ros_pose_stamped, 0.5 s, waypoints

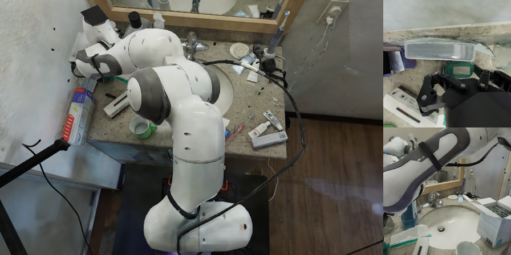R 584 450 10, 1 25 -97, 100 -4 0, 88. Camera 43 26 909, 33 1 -94, 8 -100 1
pose: {position: {x: 0.5835, y: 0.4498, z: 0.0103}, orientation: {x: -0.714, y: -0.689, z: -0.093, w: 0.089}}
gripper: {position: 0.0880}

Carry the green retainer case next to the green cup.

pose: {position: {x: 0.5861, y: 0.4520, z: 0.0076}, orientation: {x: -0.718, y: -0.684, z: -0.093, w: 0.086}}
gripper: {position: 0.0521}
